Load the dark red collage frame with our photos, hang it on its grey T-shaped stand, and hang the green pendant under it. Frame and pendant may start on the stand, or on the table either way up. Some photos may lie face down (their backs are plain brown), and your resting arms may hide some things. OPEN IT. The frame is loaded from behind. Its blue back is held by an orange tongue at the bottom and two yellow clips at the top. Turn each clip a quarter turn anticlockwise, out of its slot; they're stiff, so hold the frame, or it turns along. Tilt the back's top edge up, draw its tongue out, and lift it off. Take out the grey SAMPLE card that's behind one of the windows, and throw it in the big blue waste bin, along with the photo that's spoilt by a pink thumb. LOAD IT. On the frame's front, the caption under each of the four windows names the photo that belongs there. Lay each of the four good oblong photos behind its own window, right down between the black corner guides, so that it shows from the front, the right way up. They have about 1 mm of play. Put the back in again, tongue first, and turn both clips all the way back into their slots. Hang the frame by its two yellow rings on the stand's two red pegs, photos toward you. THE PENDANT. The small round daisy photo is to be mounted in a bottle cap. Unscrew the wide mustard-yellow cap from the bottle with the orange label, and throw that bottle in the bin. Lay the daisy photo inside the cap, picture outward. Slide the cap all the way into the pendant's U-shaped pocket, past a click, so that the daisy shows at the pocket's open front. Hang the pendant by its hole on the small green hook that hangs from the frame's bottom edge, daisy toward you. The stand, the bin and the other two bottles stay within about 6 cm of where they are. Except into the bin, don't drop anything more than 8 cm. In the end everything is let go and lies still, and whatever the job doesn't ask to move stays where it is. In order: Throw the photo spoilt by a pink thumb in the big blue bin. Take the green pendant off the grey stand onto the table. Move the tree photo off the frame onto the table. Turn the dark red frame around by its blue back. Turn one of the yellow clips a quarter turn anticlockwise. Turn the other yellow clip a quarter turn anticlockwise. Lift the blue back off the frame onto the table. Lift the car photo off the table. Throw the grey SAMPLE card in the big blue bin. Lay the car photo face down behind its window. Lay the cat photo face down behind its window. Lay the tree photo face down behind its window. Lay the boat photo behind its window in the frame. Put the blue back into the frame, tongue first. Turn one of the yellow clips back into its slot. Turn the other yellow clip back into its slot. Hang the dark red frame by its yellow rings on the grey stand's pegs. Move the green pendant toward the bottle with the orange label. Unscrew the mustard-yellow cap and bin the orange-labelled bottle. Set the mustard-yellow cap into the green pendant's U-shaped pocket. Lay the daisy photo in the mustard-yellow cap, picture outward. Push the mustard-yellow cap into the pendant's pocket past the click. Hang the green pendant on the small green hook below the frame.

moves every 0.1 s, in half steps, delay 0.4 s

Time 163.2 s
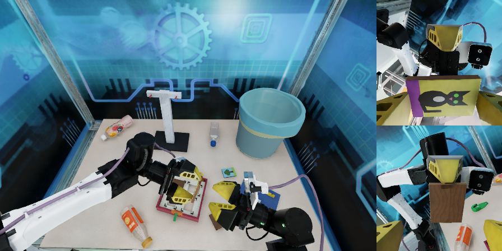C547 R516623300407486535523551583076 L508623304593516466531416545061

L501504504
L501502504
L501504504
L501504504
L501502504
L501502504
L501502504
R491500502
R483498508
R475498514
R475496520500506503500
R486496518503508503500
R491492517506508503500
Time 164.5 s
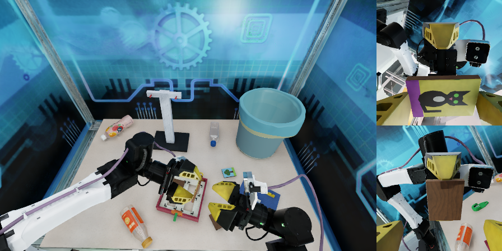C547 R514623299407487533522551583076 L508622304593515466530416545061

R493486517507510505500
R488484514507506505500
R488480511510506505500
R489476512512506505500
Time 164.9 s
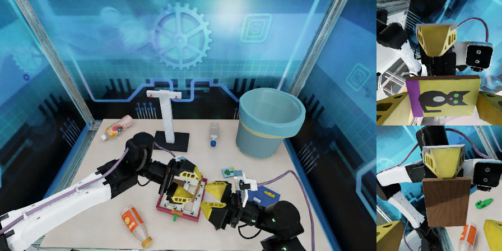C547 R511624301406488533522554582076 L508623304593516466531416545061

R491474511514506506500
R492472510514506506500
R500472506514506509500
R503470503514506509500
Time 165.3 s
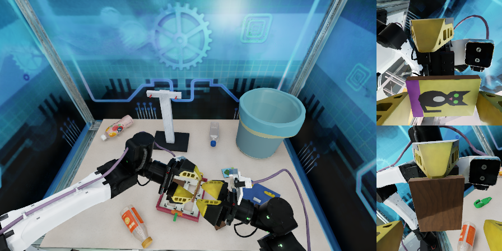C547 R508626302406490534523555580076 L508622304593516467531416545061

R506472500514504509500
R504476499511504506500
R504478499511502506500
R504480499511502506500
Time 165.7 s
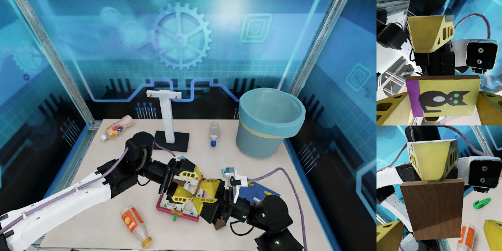C547 R506626303407490534524555580076 L508622304593516467531416545061

R504480499510502505500
R504488499506502503500
R503494500
hold
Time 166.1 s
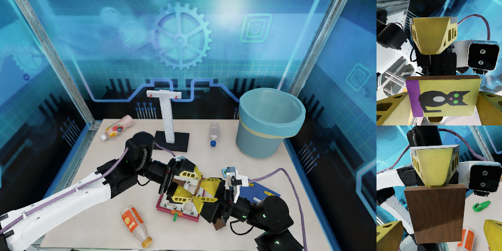C547 R506624304407487535523553581076 L508622304593516467531416545061

hold
hold
R500500500500500500460
R500500500500500500460
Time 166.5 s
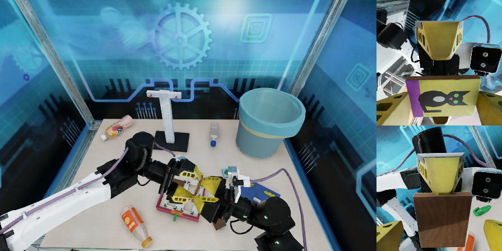C547 R506623304407486535523552582076 L508622304593516467531416545061

R500500500500500500460
R500500500500500500460
R500500500500500500460
R500500500500500500460
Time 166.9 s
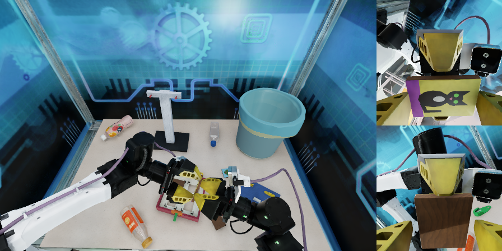C547 R506623304408485535523552582045 L508622304593516466531416545061

hold
hold
hold
hold
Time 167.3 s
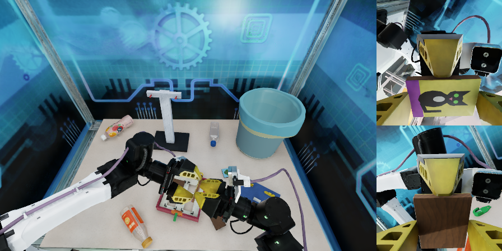C547 R506623304408485535523552582045 L508622304593516466531416545061

L500500500500500500516
L500500500500500500516
L500500500500500500514
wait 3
R512502495 L480498507
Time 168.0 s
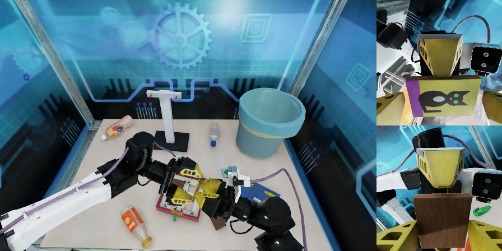C547 R506623304408485535523552582045 L508622304593516466531416545076

R522504491 L460494515
R510526499488504489490 L436508515512504511500
R493550504476508479490 L417518513523508520500
R484558506471504477490 L434514492520512517500
R481564515467510473490 L430534482520514522500
R482572525463516468490 L423560483518514532500
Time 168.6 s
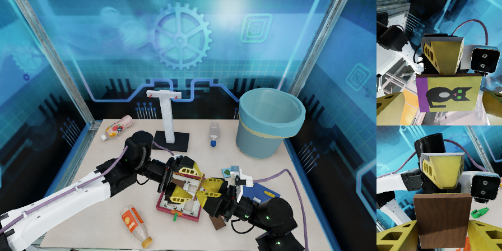C547 R509621304409484538526550583045 L505624308593518470531416545076

R485560519469514474490 L436548485513512526500
R485572525465518470490 L428550492518508529500
R484580528462520467490 L421556490520510534500
R488564519470516473490 L437544490514508528500
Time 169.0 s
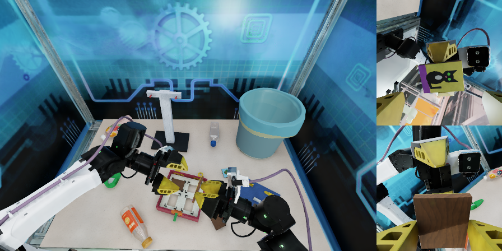C547 R506625304409494541531555578045 L496623310591529471538413531076

R489566521469518472490 L431546495518508529500
R490572522466520469490 L424550493521508532500
R491554514472514474490 L438538494516506526500
R491554517469516474490 L431538498520506528500
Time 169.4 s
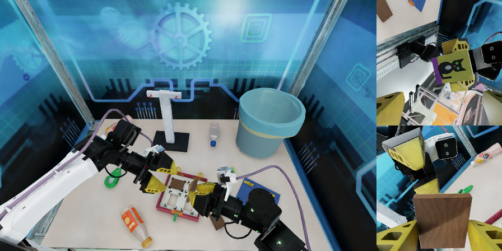C547 R503632307412512546543561567045 L487628313586544475549415518076

R491570519462520470490 L425540498522508531500
R491554511470516476490 L438530494517506525500
R491558511469518474490 L431528495521506527500
R492564512465520473490 L424530493525506528500
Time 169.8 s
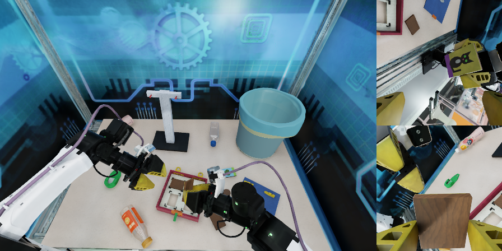C547 R500641311419530550557561555045 L477635315578560481561421505076

R494554511469516477490 L434522490520504522500
R495560510466518474490 L427526488521504527500
R494564508463520471490 L421536485522506531500
R493554504470516476490 L434534481514504525500
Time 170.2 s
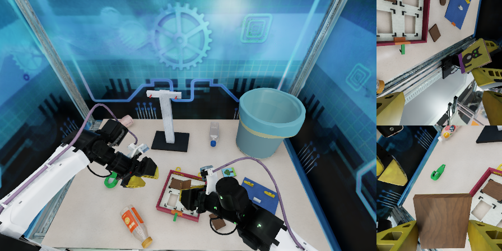C547 R497646313426544550566560545045 L469640318570570487570429495076

R496562504467518473490 L427538485518504526500
R498568504462520470490 L423540489524506530500
R497556503469516474490 L437532487519504524500
R499562501466518471490 L432532497524506527500
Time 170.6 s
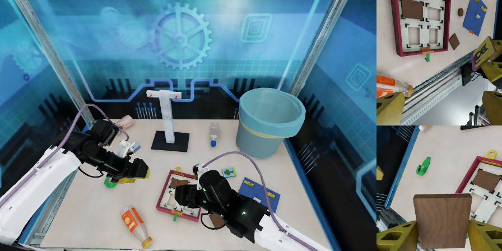C547 R493653317437560548577556530045 L458644322560580499579441483076

R501568499463520468490 L429534505531506528500
R501558499467516473490 L440532503524504524500
R503566494465518470490 L433532506528504526500
R506570492461520465490 L429532513533506527500
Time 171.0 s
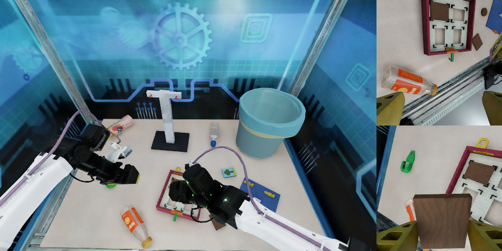C547 R491658319446571545583551520045 L450648321550586505585452477076

R506558492466516471490 L441530510527504521500
R506568492463518468490 L438528512530504524500
R512572489461520463490 L433530518535506527500
R511562488466518469490 L443526511529504523500
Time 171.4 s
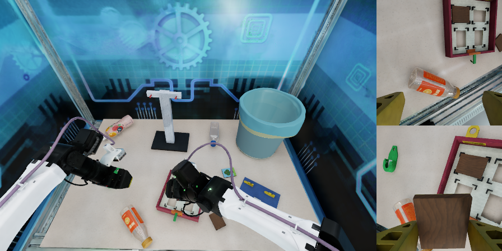C547 R488664322456581540589544508045 L441652323539591515589466470076

R514568485462518464490 L464514508521504514500
R518572481458520460490 L487504506514504506500
R508578490454522455490 L493506501508502503500
R512588486451524452490 L493508495
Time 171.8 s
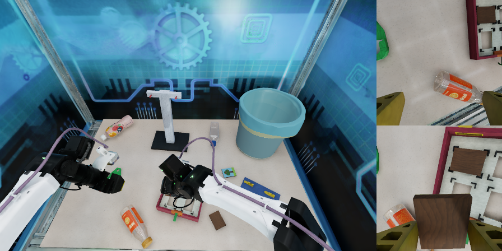C547 R484670325467589532593536497045 L431657325529592527592481465076

R528572472458520460490 L495508494
R540566461465516464490 L495504494
R545558457470512470490
R536556465474510475490
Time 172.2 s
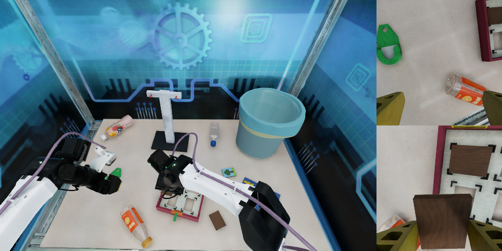C547 R478677330479595522596524486045 L428657326525591532592488462076

R533554468477508478490
R533550468478506479490
R533544468481506482490
R531544469482506484490
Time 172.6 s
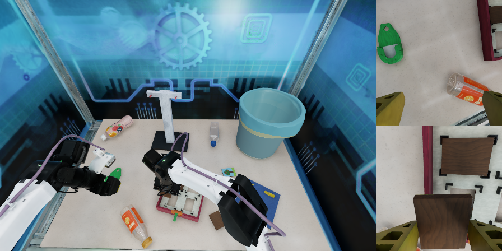C547 R478684330490599513597513478045 L428658326525591533592489462076

R531548469482506484490
R533554468482506484490
R534560466481504482490
R534558466481504482490
